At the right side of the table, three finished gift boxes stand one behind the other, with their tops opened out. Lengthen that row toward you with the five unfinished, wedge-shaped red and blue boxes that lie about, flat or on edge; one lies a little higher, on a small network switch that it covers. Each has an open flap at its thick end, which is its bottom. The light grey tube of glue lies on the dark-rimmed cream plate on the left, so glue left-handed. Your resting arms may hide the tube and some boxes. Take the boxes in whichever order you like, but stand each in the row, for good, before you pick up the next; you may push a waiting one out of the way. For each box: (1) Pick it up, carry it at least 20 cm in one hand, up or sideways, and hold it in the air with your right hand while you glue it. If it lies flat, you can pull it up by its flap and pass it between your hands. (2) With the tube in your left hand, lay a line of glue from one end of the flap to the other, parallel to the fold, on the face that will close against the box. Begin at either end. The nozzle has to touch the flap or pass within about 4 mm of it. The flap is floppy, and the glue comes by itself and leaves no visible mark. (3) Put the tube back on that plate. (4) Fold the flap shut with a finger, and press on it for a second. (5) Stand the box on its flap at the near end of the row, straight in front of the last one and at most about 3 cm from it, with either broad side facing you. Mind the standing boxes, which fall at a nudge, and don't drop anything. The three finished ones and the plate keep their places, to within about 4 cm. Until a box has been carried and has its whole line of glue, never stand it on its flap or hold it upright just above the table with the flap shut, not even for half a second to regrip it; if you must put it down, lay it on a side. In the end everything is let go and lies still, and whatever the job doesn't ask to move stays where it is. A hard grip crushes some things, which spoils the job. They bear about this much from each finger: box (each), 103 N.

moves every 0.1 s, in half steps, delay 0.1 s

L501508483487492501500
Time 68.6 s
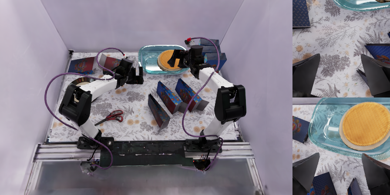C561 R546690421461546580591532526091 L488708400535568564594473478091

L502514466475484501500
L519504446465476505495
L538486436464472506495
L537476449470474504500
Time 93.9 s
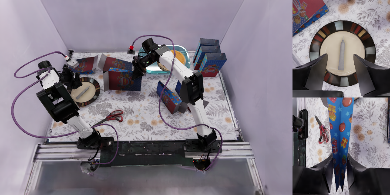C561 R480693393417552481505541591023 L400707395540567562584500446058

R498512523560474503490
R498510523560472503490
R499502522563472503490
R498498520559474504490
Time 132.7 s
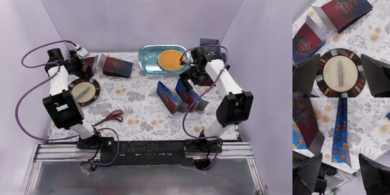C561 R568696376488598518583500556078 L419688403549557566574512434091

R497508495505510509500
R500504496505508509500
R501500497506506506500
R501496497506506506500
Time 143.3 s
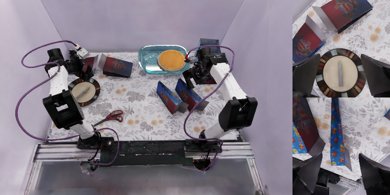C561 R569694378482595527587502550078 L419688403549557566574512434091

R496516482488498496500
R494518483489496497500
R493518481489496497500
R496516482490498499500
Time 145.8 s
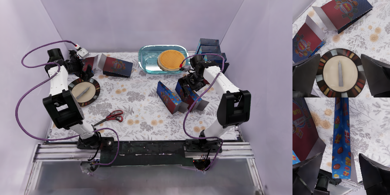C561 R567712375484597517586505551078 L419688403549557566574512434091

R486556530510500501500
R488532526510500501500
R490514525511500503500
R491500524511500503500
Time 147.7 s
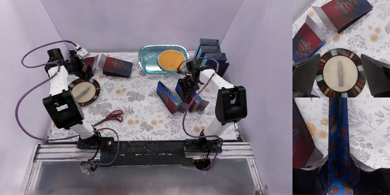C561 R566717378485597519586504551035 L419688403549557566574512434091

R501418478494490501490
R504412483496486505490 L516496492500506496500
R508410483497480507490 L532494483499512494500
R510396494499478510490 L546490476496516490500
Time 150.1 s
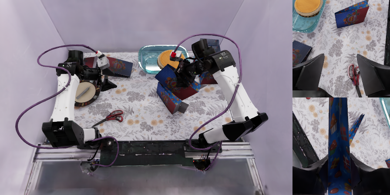C561 R536661361438575524540504592035 L468664366590538522523503403073

R428464462519466531490 L581452448495532489500
R425478466516466530490 L579452453494532490500
R424484472516466530490 L576454460495532491500
R445484482513476525490 L550464478498520492500
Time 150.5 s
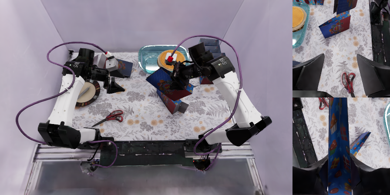C561 R526660356427567517525502597035 L480659357593536505505501400073

R456492490510478520490 L534476491496514493500
R463496493509482518490 L521486496497508495500
R464508492505480516490 L521484496497508495500
R468512489504482514490 L520482495499508494500
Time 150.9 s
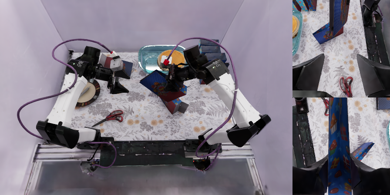C561 R522661355423563513519502598035 L484657355594535500500499400073

R471506492506484513490 L518482498500508496500
R474502492507484512490 L516484499500506496500
R477500493506484510490 L516484499500506496500
R482496494506486510490 L513488499500506496500
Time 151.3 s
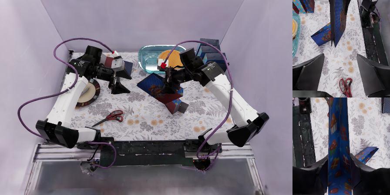C561 R519665355422561509514504599035 L485656354594535498498499400073

R481498493505486509490 L509488504500504496500
R480502491504486510490 L508488505
R477504489504484510490 L508488505
R480504491502486508490 L508488505
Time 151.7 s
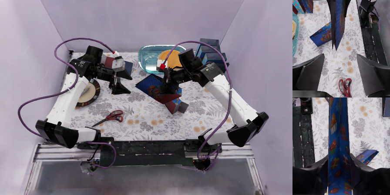C561 R517665354420560507511503599035 L486656354594535497497499400073

R485500495504488507490 L508490505
R491496496504490507490 L507494503
R492496495504492507490 L504498502
R492496495504492507490
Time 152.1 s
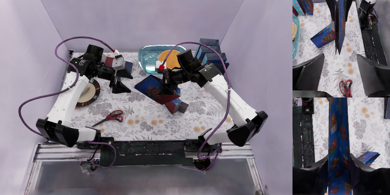C561 R516666354420560505509503600035 L487655354594533496496499400073

R492496495504492507490
R495494496503494505490
R495492496503496505490
R498494497
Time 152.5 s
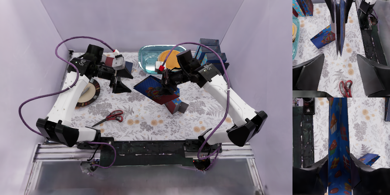C561 R515666354419558504506502600035 L487655354594533495496499400073

R501496497
R502496496
R503494498
R503494498
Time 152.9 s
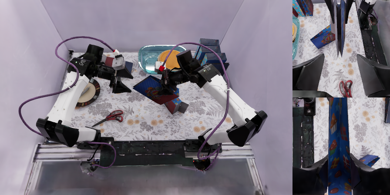C561 R515666353418557503505502600035 L487655354594533495496499400073

R502496499
hold
hold
hold
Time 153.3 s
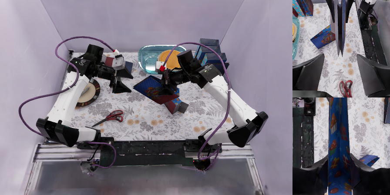C561 R515665353418557504505501600035 L487655354594533495496499400073

L517504508502496499500
L532508518505494497500
L556520515505494497500
L563530511504492500500
L551524513504490502500
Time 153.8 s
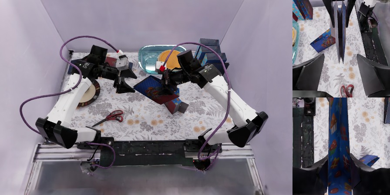C561 R515665353418557504505501600035 L494656353595531493493499400073

L543520516506488501500
L535518518504488502500
L533526512502490503500
L531524509502492503500
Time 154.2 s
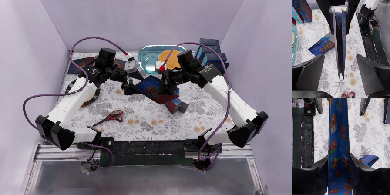C561 R515665353418557504505501600035 L501657353595530493493501400073

L522524512502490503500
L517526513500490504500
L515528512499490506500
L515528509499492506500
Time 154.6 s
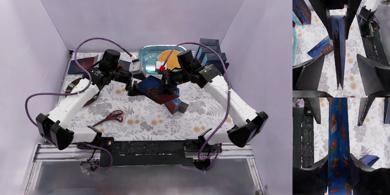C561 R515665353418557504505501600035 L505658352595530493493501400073

L515530509499492506500
L515532509499494506500
L511530510499492506500
L506528513499492506500
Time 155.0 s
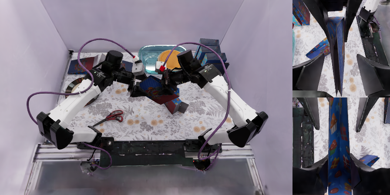C561 R515665353418557504505501600035 L507659352595530492492501400073

L501526513499492506500
L499524514499492506500
L498524513499492506500
L498522513500492504500
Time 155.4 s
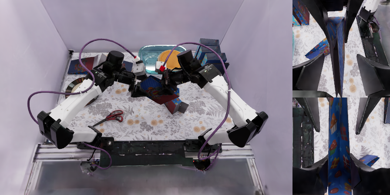C561 R515665353418557504505501600035 L507660352595530493492500400073

L499520510500494504500
L500512507501496502460
L500502504500498500460
L501500502500498500460
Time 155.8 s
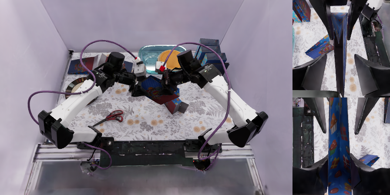C561 R515665353418557504505501600035 L507662353595532495495500400049

L500498500500500500466
L499498498500500500470
L499498498500500500476
L499498498502500499476
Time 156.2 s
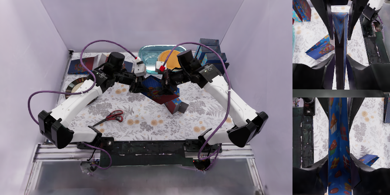C561 R515665353418557504506501600035 L507662353595532496496500400025

L499500498500500500476
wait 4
R500500500498498501530
R500500500498498501530
R499500498498498501529
L499496498
L499494498
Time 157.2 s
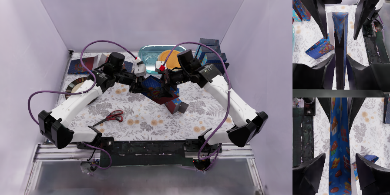C561 R515665353418557504505501600064 L507663353594533496496499400025

L499496498
R500504500 L499496498
R521498489496496498500 L499496498
R542490477494492494500
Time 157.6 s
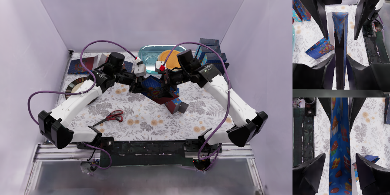C561 R515665353418557502504502600064 L507663353595532496496500400025

R564472475494494494500
R576454479496496498500
R567458480
R563456492492502502500
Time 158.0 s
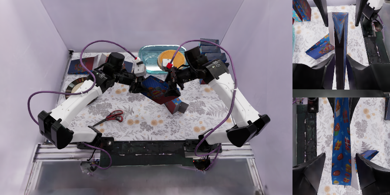C561 R523660352418557502504503600064 L507663353595532496496500400025

R559456501488508503500
R549464507486510504500
R532476518477516505500 L497502514506492501490
R515488521466520507500 L492504529510482505490
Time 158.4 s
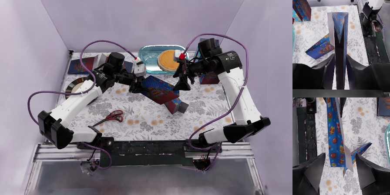C561 R532652356417556506511505599064 L507663353595532496496500400025

R506492529458526507500 L472494538519468505490
R502496534453534508500 L453484546524458504490
R501498528450536507500 L442484547528450504490
R499494524452538506500 L439486554528444504490
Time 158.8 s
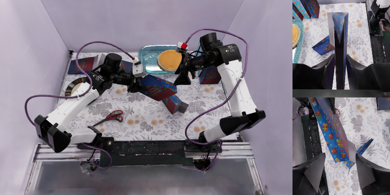C561 R533652361417555507524524594064 L502660356594533512509510401025

R497490525455540507500 L446508564526440508490
R495492526454542505500 L451524573524438509490
R492498529455542504500 L458536577523438511490
R492500533456544501500 L464540579523438511490
